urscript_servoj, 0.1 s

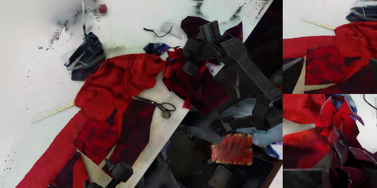R joints -22 99 86 -53 -11 -39, 390 -354 162, 44 2 -90, 30 -95 13, 13. L joints 3 73 90 -58 2 2, 340 240 335, 75 0 -66, 0 -100 0, 86. Camera 354 12 836, 10 -11 -99, -74 -67 0
servoj([-0.3856, 1.7303, 1.5061, -0.9336, -0.1850, -0.6801]) # right
rq_move(217) # right
servoj([0.0527, 1.2772, 1.5648, -1.0117, 0.0378, 0.0377]) # left
rq_move(1) # left

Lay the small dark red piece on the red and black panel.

servoj([-0.3557, 1.7226, 1.5466, -0.9714, -0.1618, -0.6481]) # right
rq_move(255) # right
servoj([0.0588, 1.2925, 1.6095, -1.0510, 0.0422, 0.0437]) # left
